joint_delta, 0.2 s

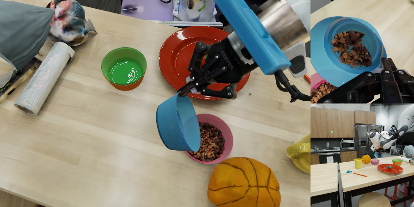R joints 20 -5 -15 -129 -61 120 -75, 554 -110 149, 25 -72 -65, -91 -40 10, 2. Camera 779 -169 540, -45 0 -89, 0 100 0

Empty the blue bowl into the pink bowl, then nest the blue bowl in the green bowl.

R515561527515416428553499
